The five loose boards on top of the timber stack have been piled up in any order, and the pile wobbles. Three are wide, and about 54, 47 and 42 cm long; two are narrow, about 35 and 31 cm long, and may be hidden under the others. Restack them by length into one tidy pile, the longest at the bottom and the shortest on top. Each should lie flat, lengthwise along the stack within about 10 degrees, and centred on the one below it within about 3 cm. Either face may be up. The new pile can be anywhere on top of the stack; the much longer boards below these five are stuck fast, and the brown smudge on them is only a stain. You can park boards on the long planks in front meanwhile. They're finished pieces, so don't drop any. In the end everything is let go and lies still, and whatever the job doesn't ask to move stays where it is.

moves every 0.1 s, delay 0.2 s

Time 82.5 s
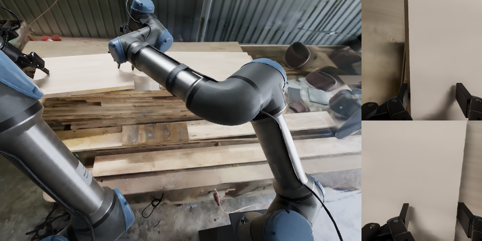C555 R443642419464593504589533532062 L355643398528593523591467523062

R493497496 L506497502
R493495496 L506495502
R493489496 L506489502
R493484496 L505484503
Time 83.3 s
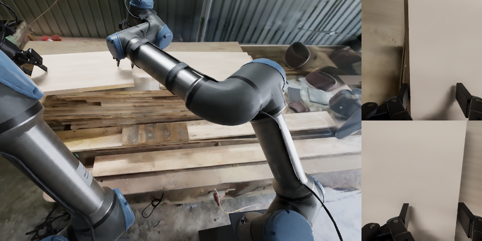C555 R443638419464593504589533532062 L355638398528593523591467523062

R493495495 L506499502
R493495495 L506499502
R493495496 L506499503
R493495496 L506498503
R493495495 L506498503
R493496495 L506499502
R493496495 L506499502
R492495496 L505499502
R492495496 L505499503
R492495496 L505499503
R493496495 L506499503
R493496496 L506499502
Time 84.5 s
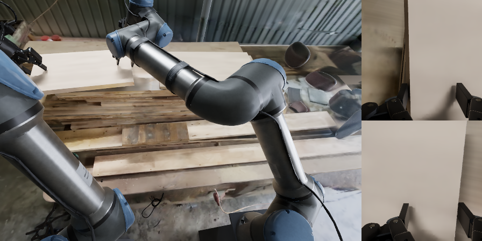C555 R443637419464593504589533532062 L355638398528593523591467524062

R493496496 L506499502
R493496496 L506499502
R493496496 L506499502
R493496496 L506499502
R493496496 L506499502
R493496496 L506499502
R498495496 L511498503
R504493497 L517496504
R504493497 L517496505
R504491499 L518495505
R505492498 L518495505
R509490498500500502500 L522493506501502499500
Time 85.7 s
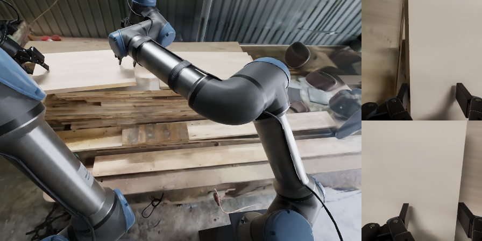C555 R446637419465593504589532532062 L358637399528593523591467524062

R510490498 L523493506
R510490499 L523493506
R510490499 L523494505
R510490499 L523493506
